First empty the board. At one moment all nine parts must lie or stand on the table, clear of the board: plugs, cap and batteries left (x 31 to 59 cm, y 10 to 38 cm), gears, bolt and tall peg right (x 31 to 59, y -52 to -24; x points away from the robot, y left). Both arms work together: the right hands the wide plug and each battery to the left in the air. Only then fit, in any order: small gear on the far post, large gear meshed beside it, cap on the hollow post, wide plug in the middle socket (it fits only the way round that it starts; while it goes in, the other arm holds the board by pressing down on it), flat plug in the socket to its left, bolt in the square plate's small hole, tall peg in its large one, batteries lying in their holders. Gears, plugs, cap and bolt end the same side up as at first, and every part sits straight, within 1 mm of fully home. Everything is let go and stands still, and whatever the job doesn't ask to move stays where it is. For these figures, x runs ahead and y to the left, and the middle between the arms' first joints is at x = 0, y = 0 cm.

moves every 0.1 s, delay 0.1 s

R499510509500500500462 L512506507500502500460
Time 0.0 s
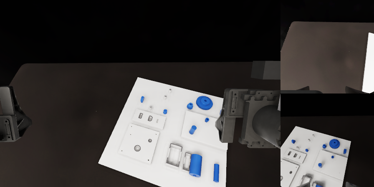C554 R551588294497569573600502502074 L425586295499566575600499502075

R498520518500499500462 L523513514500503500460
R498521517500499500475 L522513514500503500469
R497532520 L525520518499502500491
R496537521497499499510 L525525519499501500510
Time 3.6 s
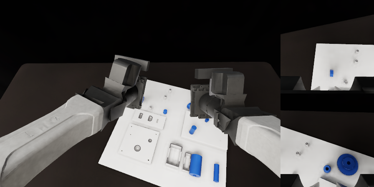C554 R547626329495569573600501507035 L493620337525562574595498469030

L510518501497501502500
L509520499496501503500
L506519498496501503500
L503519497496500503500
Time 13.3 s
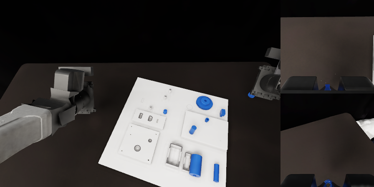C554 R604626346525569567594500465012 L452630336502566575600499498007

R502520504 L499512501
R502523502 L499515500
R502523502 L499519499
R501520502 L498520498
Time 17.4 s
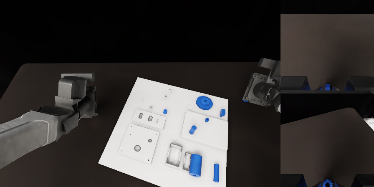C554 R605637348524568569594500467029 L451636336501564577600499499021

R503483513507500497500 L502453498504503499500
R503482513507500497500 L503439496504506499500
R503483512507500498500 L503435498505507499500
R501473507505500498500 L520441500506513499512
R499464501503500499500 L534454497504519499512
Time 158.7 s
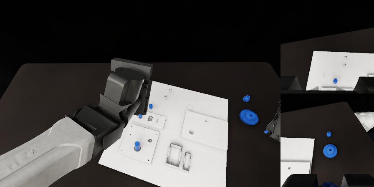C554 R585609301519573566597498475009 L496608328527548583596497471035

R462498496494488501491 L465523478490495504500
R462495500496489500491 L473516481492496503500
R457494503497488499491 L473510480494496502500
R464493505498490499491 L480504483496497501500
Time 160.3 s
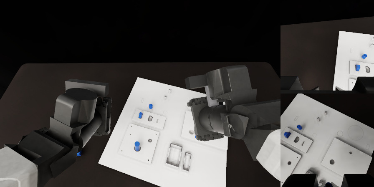C554 R537614301492587548598498520009 L468616314513558580599499484034

R465497504498492500491 L482508483495499500500
R464498504497492500491 L483508482495500500500
R457498507497490500491 L478510479494500500500
R465497505498492501491 L482509482495500501500
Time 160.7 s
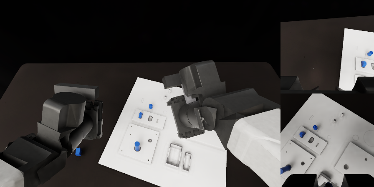C554 R526615302488589544596499530009 L462617311511559580599499487034

R464499502497492501491 L481508482495500501500
R463500502497491501491 L480510479494500501500
R462500504497490501491 L479511478494500501500
R465505501498491501491 L471512476494498501500
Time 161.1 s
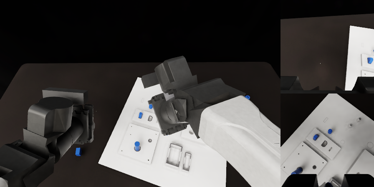C554 R516616304485591539593499538009 L456617308509560579599499490034

R474508500498494501491 L465512473494498500500
R480510500499496501491 L460513470493497500500
R484507503500497502491 L471511475494499500500
R486509504501497503491 L476515477494500500500
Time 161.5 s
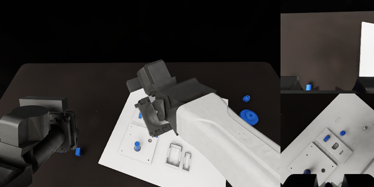C554 R509620303484592535590499543009 L444619303503562579600500496034

R488510505502498503491 L479521477494500500500
R489513505503498503491 L479524476493500500500
R490514503502498502491 L481519481495500499500
R491513502501498502491 L487513487498500499500
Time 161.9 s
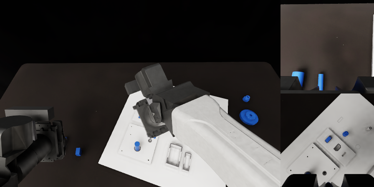C554 R508623303483592535590500544009 L436624297500566575600501500034

R490510503502498502491 L492510490
R491507503502499503491 L495510491
R491506503502498503491 L495509492499501499500
R491507503502498502491 L498506494
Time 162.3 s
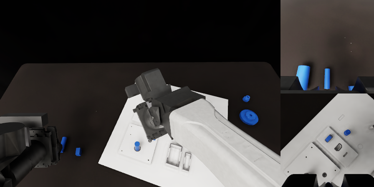C554 R508626303484592534590500544009 L432627295499567575600501501034

R491509502502499502491 L501503496
R492509502502499502491 L502502496
R492510501 L502503496
R491509502501498502491 L502503495
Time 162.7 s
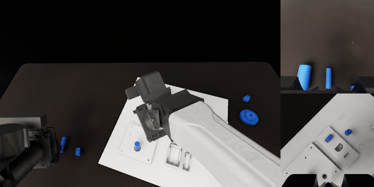C554 R508628303483592535590500544009 L431628295498566575600501501034

R491507502502498502491 L502503495
R491505502502498502491 L501503495
R492503502502498502491 L501502497
R491501502502498502491
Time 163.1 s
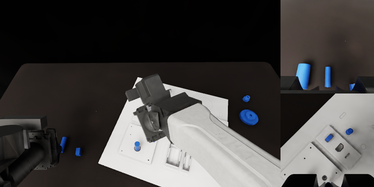C554 R508630303483592535590500544010 L432628294500567574600500500034

R491501502502498502491
R493501501
R495501500
R498501500
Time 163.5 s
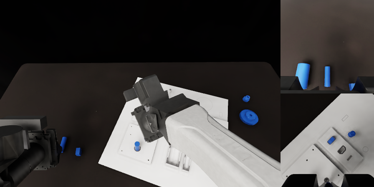C554 R506630304482591536589500545010 L432628294500567574600500500034

hold
hold
hold
hold
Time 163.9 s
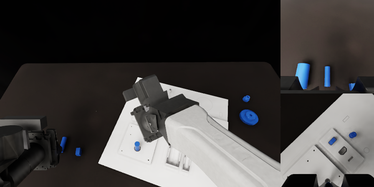C554 R506631304481591536589501545010 L432628294500567574600500500034

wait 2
R501503499 L499505508
R500505499 L500509515
R500505499 L500509516
R499504501 L501508519
R499503502 L501502522503501499500
R499504502 L501499525505501499500
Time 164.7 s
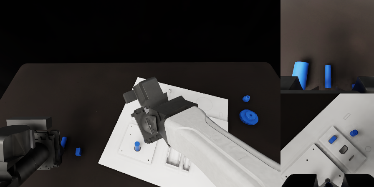C554 R506632304481592536589501545010 L432634295500570572600500500034

R499504501 L501500522505501499500
R499504501 L502501518504501499500
R500503501 L502501516504500500500
R500503501 L502502513503500500500
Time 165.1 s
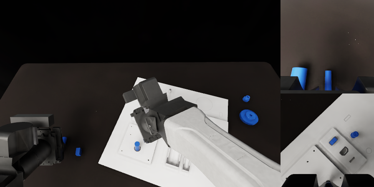C554 R505632304480591536589501546010 L431635298500569573600500500034

R501503501 L502504511
R501502501 L501505509
R500501501 L501504508
R500501502 L501504506
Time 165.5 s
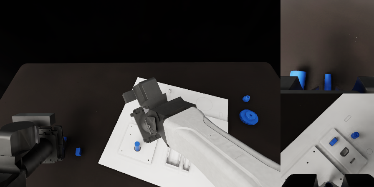C554 R505633304480591537589501546010 L432636300501567574600499500034

R500501502 L501503504
R500501502 L501504504
R500501502 L501504503
R500501502 L501504503
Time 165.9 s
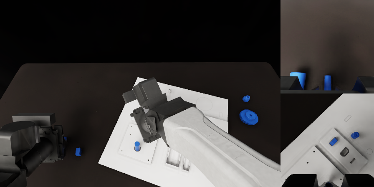C554 R505633304480591536589501546010 L432636300501567575600499500034

R500501502 L500503502
R500501502 L500501502
L500499502
L501498502
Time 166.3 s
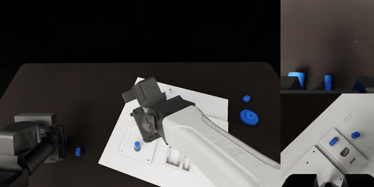C554 R505633305481592535589501546010 L432637300501567574600499500034

L500499502
hold
hold
hold
L501498501
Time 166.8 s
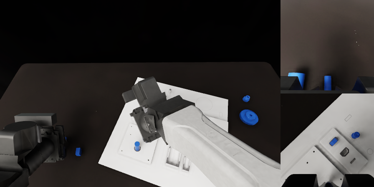C554 R505633305481592535589501546010 L432637301501567574600499500034

L501498501
L500498501
L500498501
L500498501
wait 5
R501501499505500503491
R502501497511500506491
R503502494516500508491
R504503493518501509491
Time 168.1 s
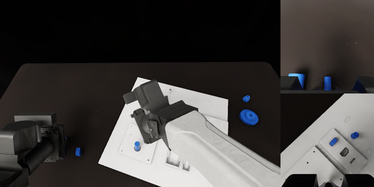C554 R505633304478588541589501546010 L432637301501567574600499500034

R505503491516501508491
R505503490515500508491
R505503491510500506491
R504504491508500505491
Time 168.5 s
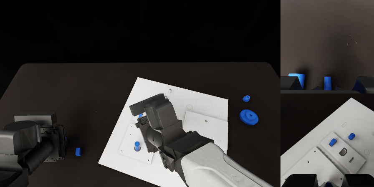C554 R506634303470577557589501546010 L432637301501567574600499500034

R505505492507501504491
R504505493503501502491
R504505494499501499491
R504506494496500498491
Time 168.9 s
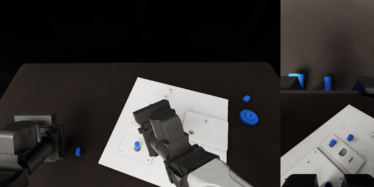C554 R506634303467570563589501546010 L432637301501567574600499500034

R503506493496500499491
R503506493496500499491
R504506493496500499491
R504506494497501498491
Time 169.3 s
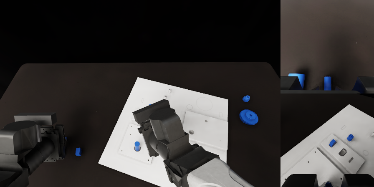C554 R506634303467571563589501546010 L432637301501567574600499500034

R504506494497501498491
R504506494496501499491
R503506493496500499491
R499495503502500501515 L500500500500500500467
R495484512507500503515 L500500500500500500467
R495484512507500503515 L500500500500500500480
R495483511507500503500 L500500500500500500489
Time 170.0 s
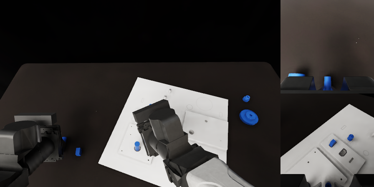C554 R506635303467570563589501546026 L432637301501567574600499500012

R496483509506500503500 L500500500500500500489
R497484507505500503500 L500500500500500500489
R497485506504500502500 L500485503502500500490
R498486505504500502500 L501470506504500499490
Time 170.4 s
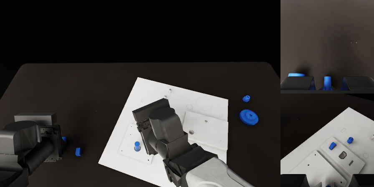C554 R505634304466569564589501546025 L432637301501567574600499500011

R498486505504500502500 L501467507504500499490
R500474501503500501500 L501457505503501500490
R502461498 L501456499
R504444495502503501500 L506454492495503501490
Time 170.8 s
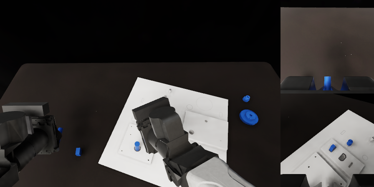C554 R505631305466567566589501546025 L432624304501562579600499500011

R507437491501506501500 L511452490493504501490
R522456491499510500520 L525473485491506501490
R536479491497513498520 L537497480488506501490
R547500492495515497511 L544517476486505502490
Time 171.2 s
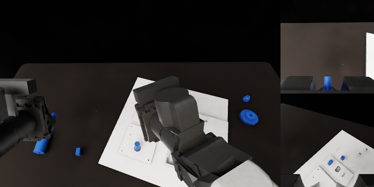C554 R505609307465559573590501543040 L437605306505560580600499495011

R542511493493513496500 L529522480487502502490
R544515493494512496500 L525518487491499502490
R545517493495511497500 L526516491493498502490
R551519494495512497500 L533515492493499502490
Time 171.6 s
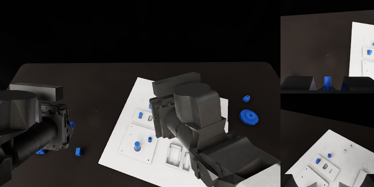C554 R516608308474560576595500532045 L449608300510567574599499488011

R544516495496510497500 L531513494494500501490
R541513496497509498500 L529513494494499501490
R541512496498508498500 L529513494495498502490
R546512498499509498500 L535513493495499503490
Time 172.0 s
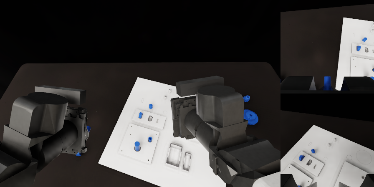C554 R529611309484562577598500520045 L461609298512570571599498485011

R538510498499507498500 L529513494495499502490
R536509498500506499500 L528513495495498502490
R536509499500506499500 L529512495495498502490
R541511499500507500500 L535513496496499503490
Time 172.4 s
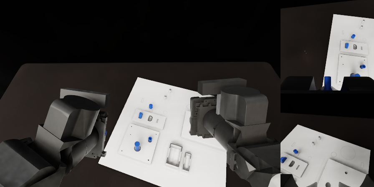C554 R542613310493562578599499510045 L472610296514572568598498482011

R535510499499506499500 L530513495496500503490
R534511500500506499500 L529513495496499503490
R534512502500506500500 L529513495496499503490
R540515503500508500500 L536513495496499503490
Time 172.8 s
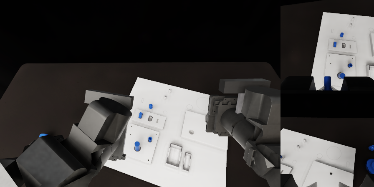C554 R554613312500560580600499501045 L484611294516574566598498479011

R534517501498507500500 L529513494496500502490
R533518501498506500500 L529514494496500503490
R533516502499506500500 L529515494496499503490
R539515505500507500500 L537515495496500503490
